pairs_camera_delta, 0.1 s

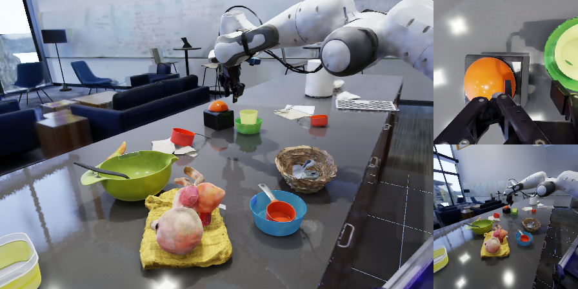R 61 -199 1178, 3 71 71, 60 55 -57, 46. Camera 399, -4 -93 -37

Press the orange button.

position x=-12 y=-8 z=+9 rotation rx=-0.9 ry=+1.9 rz=+8.9 grip=-41
